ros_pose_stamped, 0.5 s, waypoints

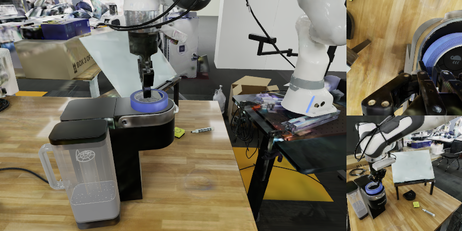R 676 179 327, -1 1 -100, -9 100 1, 14. Camera 703 781 590, -15 -86 -49, -99 17 1
pose: {position: {x: 0.6760, y: 0.1791, z: 0.3267}, orientation: {x: 0.046, y: -0.999, z: -0.003, w: 0.005}}
gripper: {position: 0.0139}

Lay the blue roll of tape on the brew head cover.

pose: {position: {x: 0.6775, y: 0.1803, z: 0.3261}, orientation: {x: 0.048, y: -0.999, z: -0.006, w: 0.003}}
gripper: {position: 0.0007}
